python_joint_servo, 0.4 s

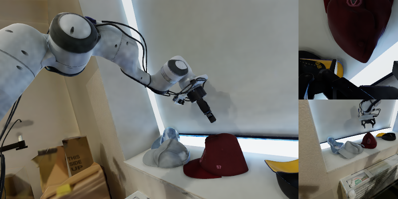R joints -8 42 -9 -78 -14 118 64, 694 -263 176, -8 -31 -95, 95 25 -17, 87. Camera 36 -453 323, 80 60 3, 59 -76 -27
arm.servo_j([-0.148, 0.729, -0.162, -1.354, -0.252, 2.058, 1.120])
arm.gripper.move(0.087)

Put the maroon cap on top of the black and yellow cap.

arm.servo_j([-0.160, 0.762, -0.163, -1.351, -0.242, 2.086, 1.121])
